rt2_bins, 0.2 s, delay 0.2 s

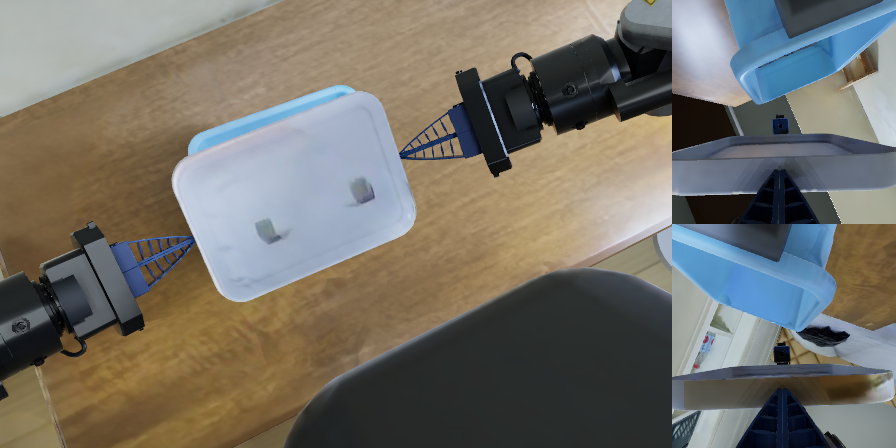R 349 -185 212, 20 90 -40, -93 4 -37, 0. L 363 93 212, 14 -91 -39, 92 -3 38, 0. Camera 145 10 853, 24 -12 -96, -44 -90 0

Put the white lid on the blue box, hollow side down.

0 135 127 127 121 142 125 255 137 127 127 138 142 130 255
